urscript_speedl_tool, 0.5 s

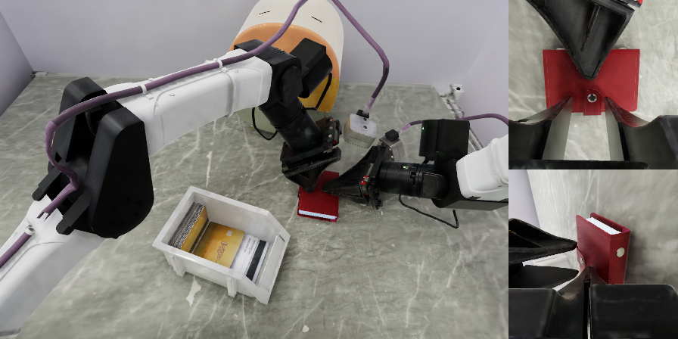R 157 470 379, -76 43 49, 45 89 -10, 0. L 122 454 382, 61 78 -15, -21 -3 -98, 34. Camera 501, 2 75 66, 100 -3 0

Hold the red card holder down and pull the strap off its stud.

speedl(in_tool([0.000, 0.000, 0.000, 0.00, 0.00, 0.00]), a=5) # right
rq_move(255) # right
speedl(in_tool([-0.016, 0.002, 0.019, -0.04, -0.03, -0.03]), a=5) # left
rq_move(161) # left
